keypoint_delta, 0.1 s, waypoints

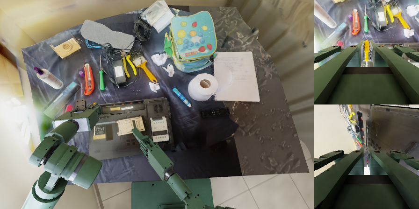R -62 697 82, -58 41 70, 2 87 -49, 1. L -221 625 172, -7 87 50, 99 1 13, 11. Camera 785, 4 96 28, 100 -4 0

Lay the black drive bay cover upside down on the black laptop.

R500503500499503499500495503 L500500501494501499506501500
